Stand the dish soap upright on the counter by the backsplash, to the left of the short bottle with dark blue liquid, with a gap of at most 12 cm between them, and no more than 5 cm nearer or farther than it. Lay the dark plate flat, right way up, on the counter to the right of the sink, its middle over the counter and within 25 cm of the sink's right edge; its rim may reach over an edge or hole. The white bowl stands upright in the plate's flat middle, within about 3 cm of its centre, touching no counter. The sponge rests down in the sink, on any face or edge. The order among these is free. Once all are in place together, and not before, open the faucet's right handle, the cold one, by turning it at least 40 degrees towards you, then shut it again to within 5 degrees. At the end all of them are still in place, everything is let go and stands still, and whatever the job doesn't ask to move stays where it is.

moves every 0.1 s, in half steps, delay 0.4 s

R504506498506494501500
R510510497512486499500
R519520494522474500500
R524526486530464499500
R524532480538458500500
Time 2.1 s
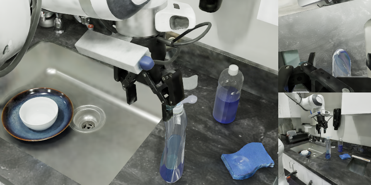C545 R505651384509597477428522565089e438566297

R522534478544454501500
R516534480546450501500
R514534479546448501500
R512534483548448501500
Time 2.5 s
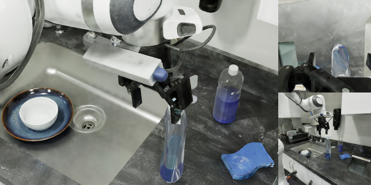C545 R510654384512599488419517557089e437566293

R511534487548448501500
R511532489548448499500
R511532491548448499500
R511528493546450499500
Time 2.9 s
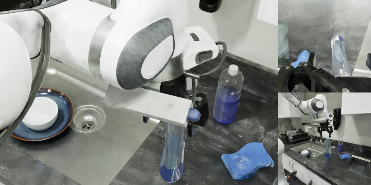C545 R516660381511599511408507538089e435568283

R511526495546452501500
R508520499540460500500
R506514503534466499500
R499504506524478498500
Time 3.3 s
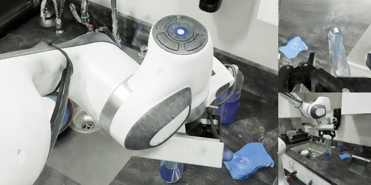C545 R520666379506594533401501514089e438571274

R495496510516486498500
R495490512512494497500
R495490512510496499500
R495490510510498499500
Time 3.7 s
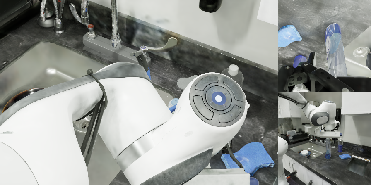C545 R522670377497588547400499496089e443573268

R495492510508498499500
R497494506508498499500
R498496504
hold
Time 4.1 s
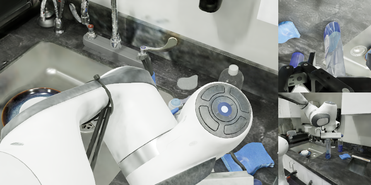C545 R522670377497587549400500494089e445574267

hold
hold
hold
hold
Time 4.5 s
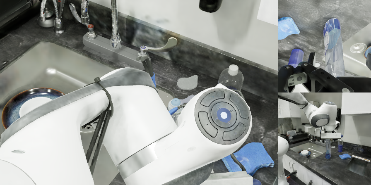C545 R522669378497586552400500493089e445574265

hold
R498510522498504500500
R495520546
R493534572498506502500
R495548590496508502500
R501554591494508501500
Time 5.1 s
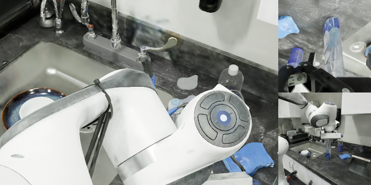C545 R521668379497585552400501493089e446574266

R507554587492506501500
R514548580490506499500
R519540574492504499500
R521528552492502497500
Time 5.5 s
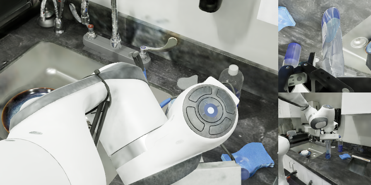C545 R518673390497584555400500495089e451572272

R521516530494502497500
R521506514494500497500
R517500506
R513498507498500498460
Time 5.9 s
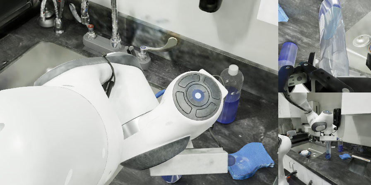C545 R517679401497585553400499497089e458569283

R509500507498500498460
R507502509498500500460
R505502507498500500460
R505502507498500500460
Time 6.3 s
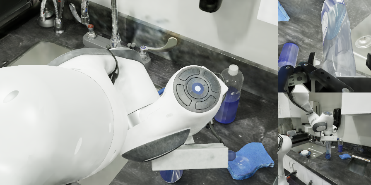C545 R519680402499585552400500498083e459568288

R506500505498498498460
R506502505498498500460
R504502504498498500460
R502486502498500500460
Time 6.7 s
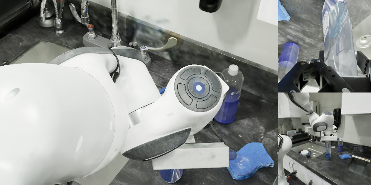C545 R519680402499585552400500498051e459568288

R500472502498500500460
R500456500
R500442498
R500448496
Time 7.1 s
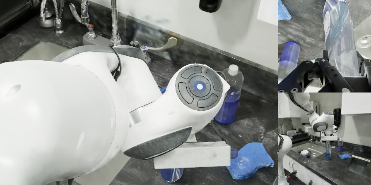C545 R520680403499585552400500497048e459568289

R499458494
R495470491
R493476491
R495480493
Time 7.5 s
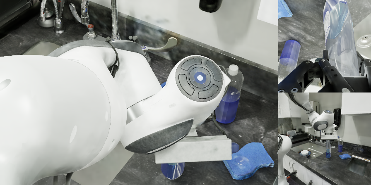C545 R520676404499586551400501497048e458568289

R494486495
R496492498
R496500498
R496506500
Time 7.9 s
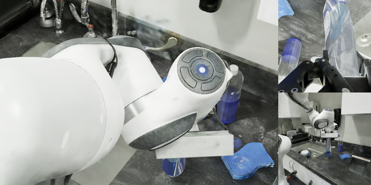C545 R520673403499586551400501497048e456568287

R496508500
R498506500
R500504500
hold
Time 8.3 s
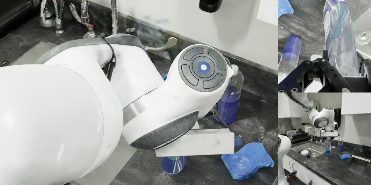C545 R520671403499586552400500497048e456568285

R504502500
R504502500
R504502500
R504502500
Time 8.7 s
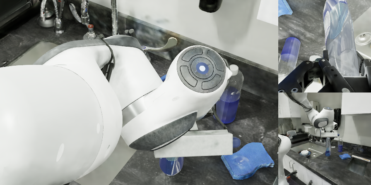C545 R519672403498586551400500497048e456568285

R510502519500508498490
R518502538500518498490
R531502574500534498490
R540504605500546500490
R549506632498556500490
R556510644498562500490
R563512651496566500490
R567516654496566500490
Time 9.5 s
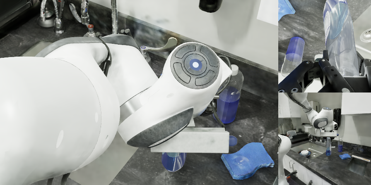C545 R522671410507585552401500513047e455567294

R571516652496566498490
R577516649496566496490
R577514647496568496490
R573512648496566496490
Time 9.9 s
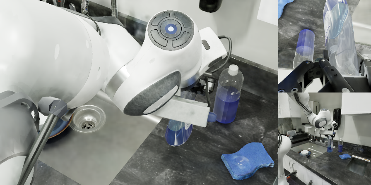C545 R526671427519586548408498540047e454567312

R567524633496560498490
R562536621494552495490
R550548585494536495490
R537556554493522493490
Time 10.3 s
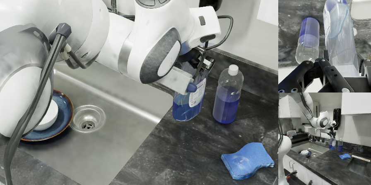C545 R534672447533586539427497568047e453573333

R525544529494512495490
R517526514494506497490
R511508509
R506510503
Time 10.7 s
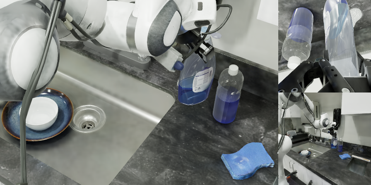C545 R540677460541586531443498582047e451581349

R506508503496502502526
R504508502496502502526
R504508502496500502526
R500510502498500502519
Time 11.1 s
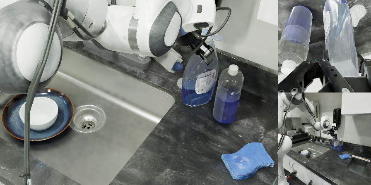C545 R541680462543585530444499583047e451584354

R498512500498500502511
R496510498
R496506498
hold
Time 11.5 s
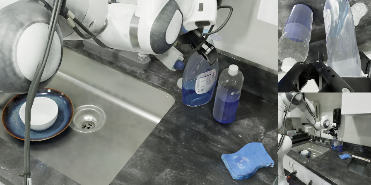C545 R543679462543585529445499584070e451584355

hold
hold
hold
hold
